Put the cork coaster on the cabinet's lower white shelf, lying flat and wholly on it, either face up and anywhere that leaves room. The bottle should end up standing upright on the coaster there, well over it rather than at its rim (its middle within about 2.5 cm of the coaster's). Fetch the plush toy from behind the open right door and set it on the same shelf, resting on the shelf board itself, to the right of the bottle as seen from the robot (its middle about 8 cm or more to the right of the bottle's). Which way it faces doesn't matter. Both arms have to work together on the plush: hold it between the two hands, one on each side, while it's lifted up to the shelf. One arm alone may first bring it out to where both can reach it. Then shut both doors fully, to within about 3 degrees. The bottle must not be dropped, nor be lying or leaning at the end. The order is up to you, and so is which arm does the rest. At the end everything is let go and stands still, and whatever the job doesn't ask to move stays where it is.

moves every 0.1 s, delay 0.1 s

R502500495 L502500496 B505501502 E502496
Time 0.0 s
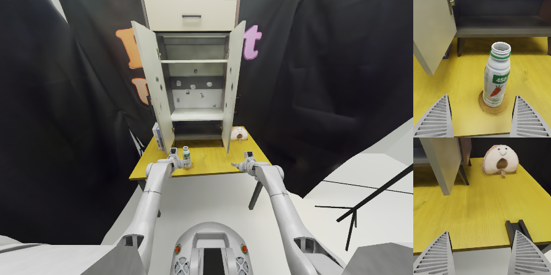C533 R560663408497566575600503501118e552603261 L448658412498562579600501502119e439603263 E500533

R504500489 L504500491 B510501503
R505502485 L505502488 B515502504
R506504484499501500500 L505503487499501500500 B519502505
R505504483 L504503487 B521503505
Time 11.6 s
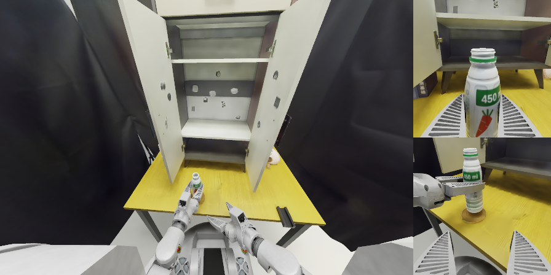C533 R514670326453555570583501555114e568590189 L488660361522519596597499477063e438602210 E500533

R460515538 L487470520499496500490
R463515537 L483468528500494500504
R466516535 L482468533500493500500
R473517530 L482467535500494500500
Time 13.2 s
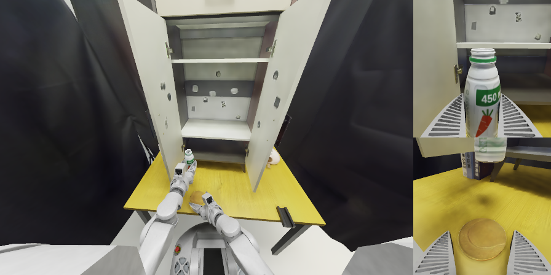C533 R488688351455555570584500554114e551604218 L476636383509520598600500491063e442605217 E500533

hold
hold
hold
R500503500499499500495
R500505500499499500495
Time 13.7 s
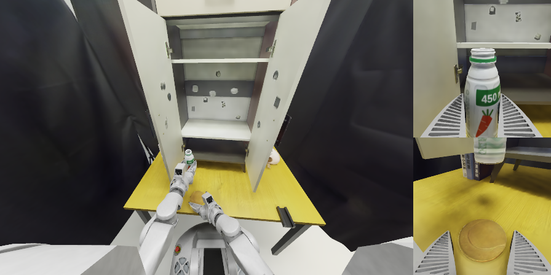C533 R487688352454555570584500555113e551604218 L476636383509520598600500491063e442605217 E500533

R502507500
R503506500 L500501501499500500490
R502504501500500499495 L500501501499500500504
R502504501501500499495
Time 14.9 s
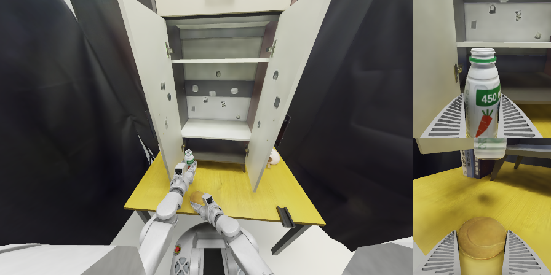C533 R487690352454555570584500555091e551605219 L476636383509521597600500490063e442605217 E500533

R501501500500500500495
R501501500500500500495
R501501500500500500507
hold
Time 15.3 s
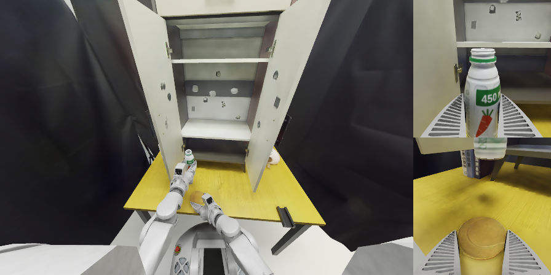C533 R487690352454555570584500555091e551605219 L476636383509521597600500490063e442605217 E500533

hold
hold
R501494500
R502488500
R507475498
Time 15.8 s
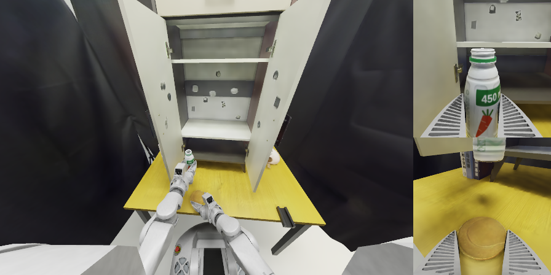C533 R488688352454555570584500555091e552605218 L476636383509521597600500490063e442605217 E500533

R513467496
R524460495
R531458494
R534456496
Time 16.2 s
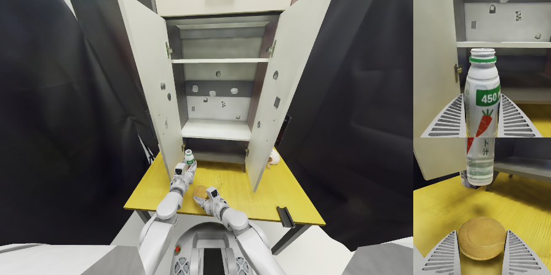C533 R497671352454555570584500555091e556604213 L476636383509521597600500490063e442605217 E500533

R532455497
R525453503500501501500
R518452509501501501500
R510450518503502502500 L500500500500500500490
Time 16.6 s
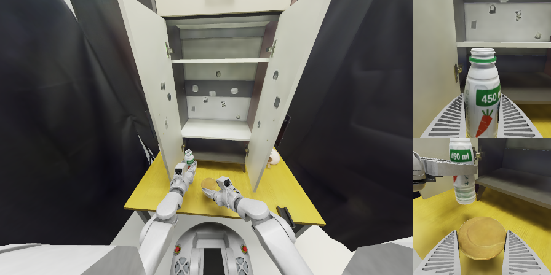C533 R508653354455555571584500554091e560604212 L476636383509521597600500490063e442605217 E500533

R505447527505503503500 L500500500500500500504
R502445531505504504500
R501444533505504504500
R500444533505504503500
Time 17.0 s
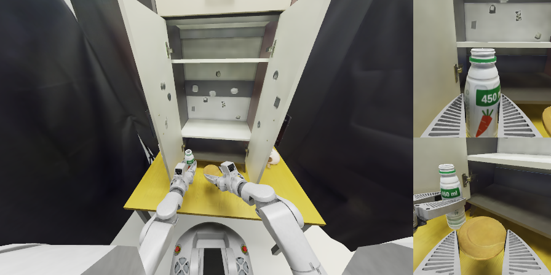C533 R510635364457549576587500550091e559605218 L476636383509521597600500490063e442605217 E500533

R499444533505504503500
R500443534505504503500
R500443535505504503500
R500443534506504503500
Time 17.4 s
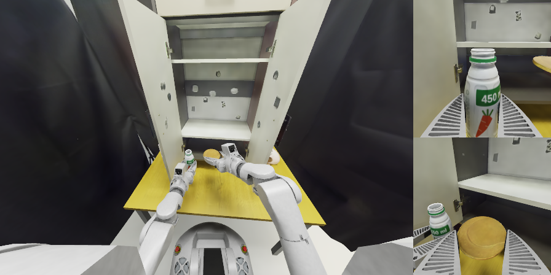C533 R511612378460542581590500545091e553608234 L476636383509521597600500490063e442605217 E500533

R500444533506504503500
R500456525504503502500
R499468518503502502500
R499483509
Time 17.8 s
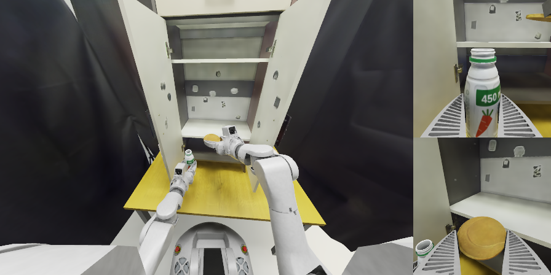C533 R511595388462536585591501541091e549607247 L476636383509521597600500490063e442605217 E500533

R500494503
hold
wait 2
R496500507499500500500 L500500500500500500507
R492501514
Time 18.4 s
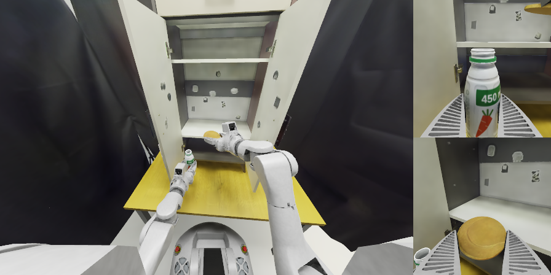C533 R511594390462536585591501541091e548606252 L476636383509520597600500490063e442605217 E500533

R485501527498499499500
R478501536497499498500
R474499542496499498500
R473498543496499498500
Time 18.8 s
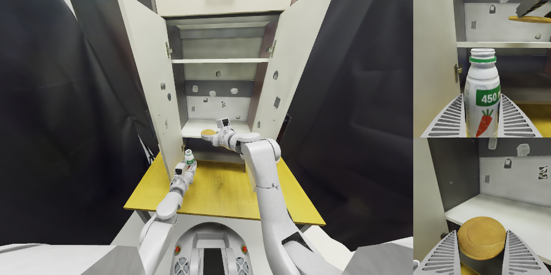C533 R504596403463541583591501541091e544602264 L476636383509520597600500490063e442605217 E500533

R473498544496498498500
R471498544496498499500
R472497545497499499500
R470495544497498499500
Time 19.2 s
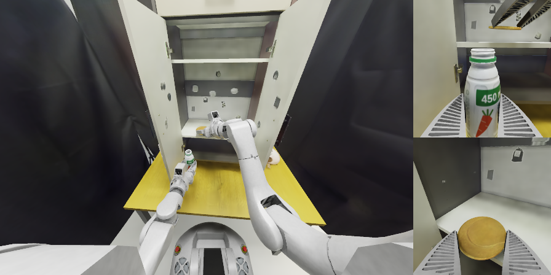C533 R495599420463548580591501542090e538591281 L476636383509520597600500490063e442605217 E500533

R471496544497498499500
R472495545497499498500
R472497540497498498500
R473498536497498499500e496456535
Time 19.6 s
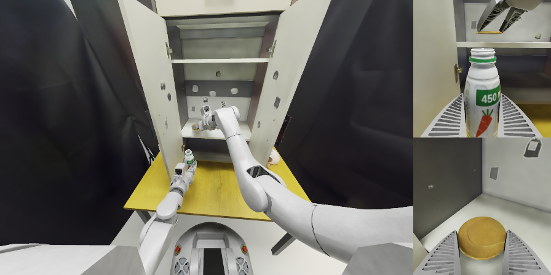C533 R487601435464554576590500543090e533579293 L476636383509520597600500490064e442605217 E500533

R482503526e502472524
R492508519
R496514509
R497514503
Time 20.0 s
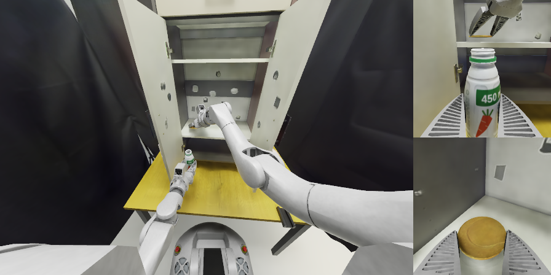C533 R481605444464556575590500543090e532569302 L476636383509520597600500490064e442605217 E500533

R497510500
R498510499e510506503
R498506499500499500518e510504504
R506502503500500499518
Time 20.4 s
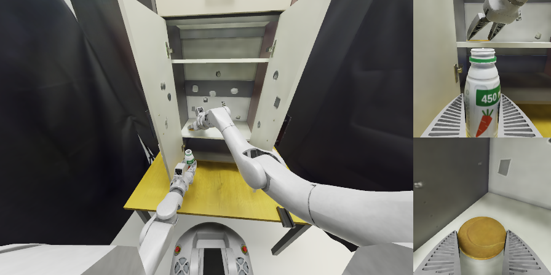C533 R479608444463556574590501544093e533570302 L476636383509520597600500491064e442605217 E500533

R501498502500500500512
R500498501
hold
hold
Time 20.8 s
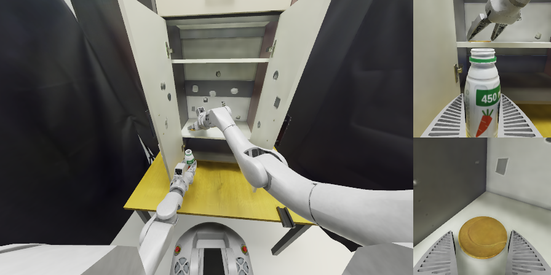C533 R480608444463556574590501544106e535570302 L476636383509520597600500490064e442605217 E500533

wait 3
R502496496 L501491501
R504493491 L501481503500499500500
R512493480 L503465506500498500500
R517492472 L503452509
R525494466502501500500e521537480 L503442512501498500500
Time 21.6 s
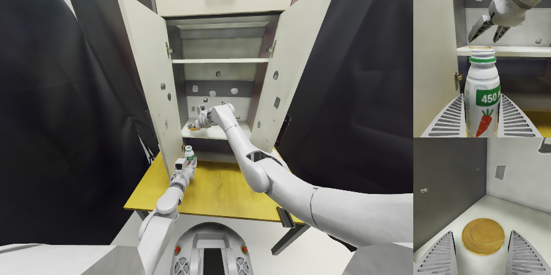C533 R483602440462555575590501544106e537575300 L477627384508521597600499492064e444605218 E500533

R530497462503502501500e525543473 L503441512501497500500
R538503459504503501500 L502440512501497500500
R539504457504503502500 L501439512
R540506455504502502500 L501438512502497501500
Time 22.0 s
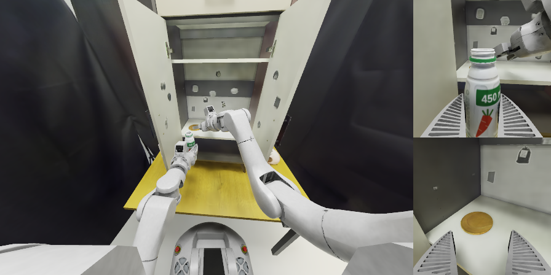C533 R495597426464549579591500542106e545589289 L479605388506521598600499494064e449608227 E500533

R540505455504502502500 L501437513502497501500
R538505455504502502500 L501439513501497500500
R537505455504502502500 L500439512501497500500
R536505456503502502500 L500451510
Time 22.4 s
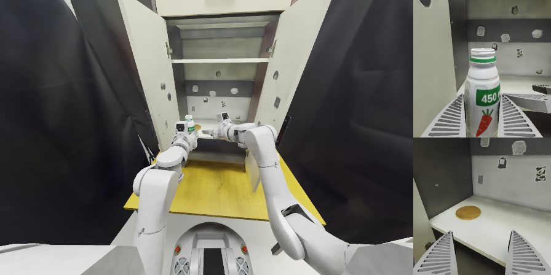C533 R511595410465541584592500538106e554602273 L480583392503521598600500497064e455609245 E500533

R533503458504502503500 L499463508
R524502467503501502500 L499481504
R515504475502500501500e518507470 L498491502
R506503487e512503485 L498498500
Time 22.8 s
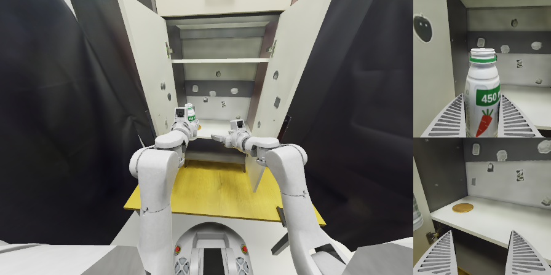C533 R523595396466536587593501536106e561608257 L481571394502520598600499498064e458607258 E500533

R503504495 L497499500
R500502499 L497499500
L497499500
hold
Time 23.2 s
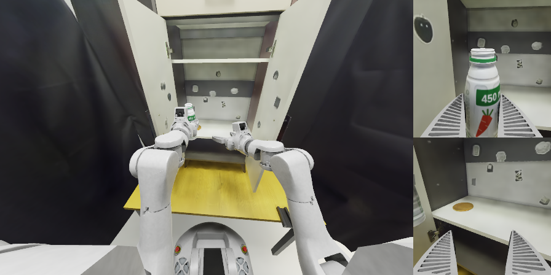C533 R525595394466535587593501536106e564609253 L481571394502520598600499498064e458607259 E500533

R499502499
hold
hold
hold
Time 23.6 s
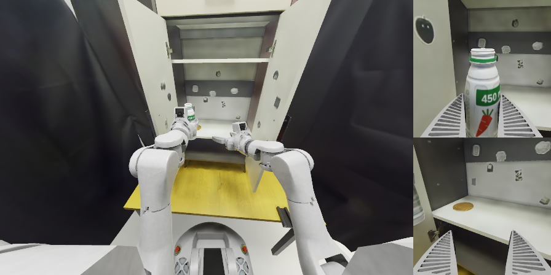C533 R525595394466535587593501536106e564609252 L480571394501520598600500499064e458607259 E500533

hold
R502504491499500499500 L500501508500499500490
R505509483 L500501515
R510519466497500497500 L500500529501499500504
R513524454496500496500 L500499540
R515529447495500496500 L504500546501499499500
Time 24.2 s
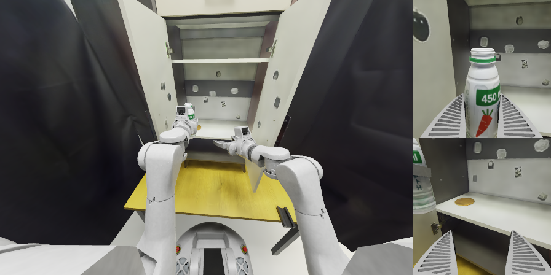C533 R527600382467538586593499536106e567609241 L479573404499520598600501501063e460605265 E500533

R517531446495501495500 L505499547
R517530446496501495500 L504499548501499499500
R518529446496500495500 L503498549
R517530446496500495500 L504498549501499499500e494484535
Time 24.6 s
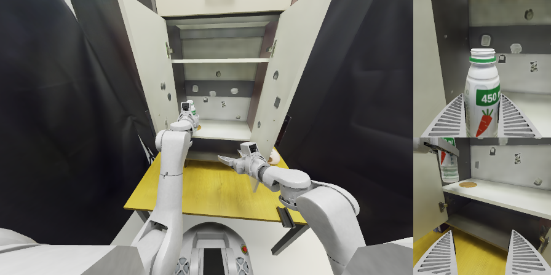C533 R532609364469543585593496536106e573606221 L479574421497520598600500503063e461602274 E500533

R515530445495500495500 L504497548e491482535
R517530445495500496500 L499498548501499500500
R519529446496501495500e521449434 L500498548501499500500
R522528450495500495500e519447443 L502501542
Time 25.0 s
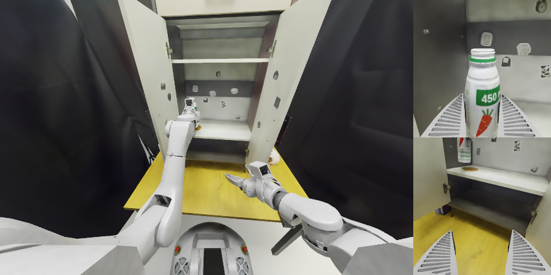C533 R539619344472549583593492536106e580593195 L480575439495520598600501505063e459595286 E500533

R526525455495500495500 L503503536501499499500
R533521463494497494500 L502510523e489490514
R540520469493494492500 L503514513e485496507
R545516477493493491500 L497516506
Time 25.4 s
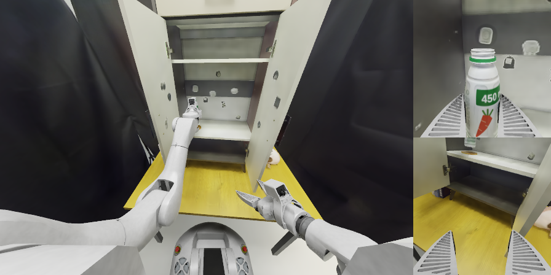C533 R554628327475557578591485539106e588575178 L480579451494520598600500507063e458590294 E500533

R549514483494493491500 L499515503
R552512487494493491500 L502512501
R555511489494493491500 L502509500
R556510491494493491500 L502505499500501499531e492500501
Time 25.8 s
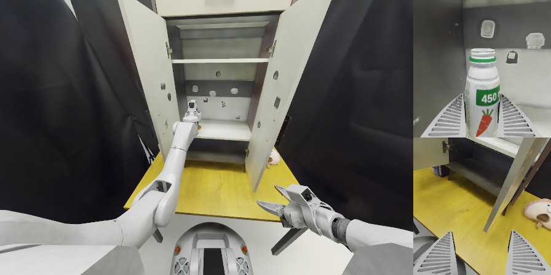C533 R576633322476567571584477550106e596568178 L479583452493519598600501507063e455591294 E500533

R556510491494493491500 L503503499500501499531e491499502
R556510492494493490500 L499501500500500500519
R555510492494493490500
R554510496494492490500 L502498494
